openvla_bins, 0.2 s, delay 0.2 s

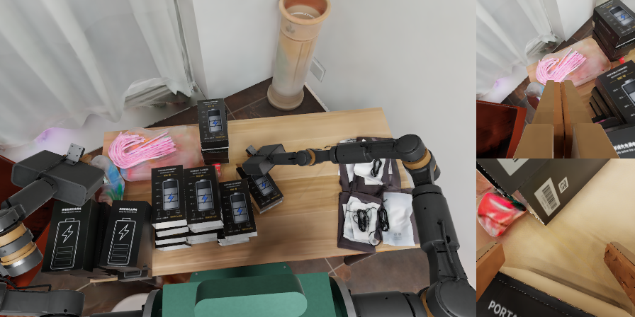R 25 6 1221, -65 3 76, 63 -54 56, 60. L -358 1 752, 4 -35 94, 94 34 9, 0. Camera 1162, -1 -44 -90

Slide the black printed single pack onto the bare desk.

134 136 125 127 129 128 214 133 125 131 125 127 132 0
